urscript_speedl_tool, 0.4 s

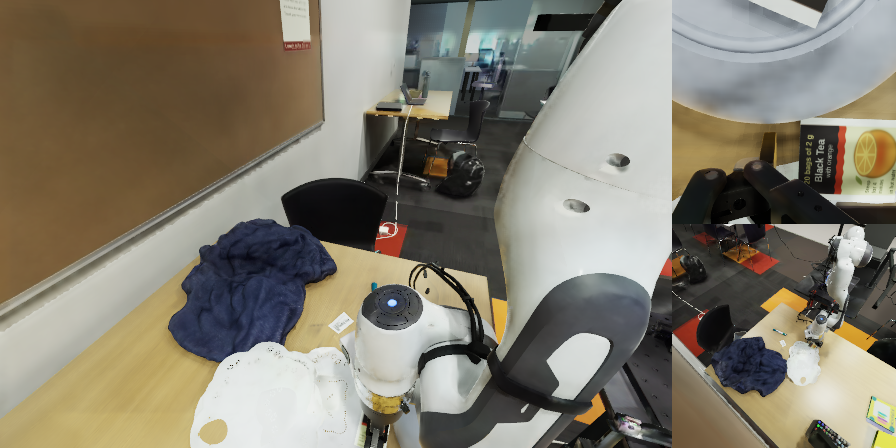R 74 601 223, 3 100 1, -31 1 -95, 81. Camera 604, 0 55 84, 100 1 0

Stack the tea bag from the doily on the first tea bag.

speedl(in_tool([0.016, -0.009, -0.042, 0.04, 0.04, -0.02]), a=5)
rq_move(34)
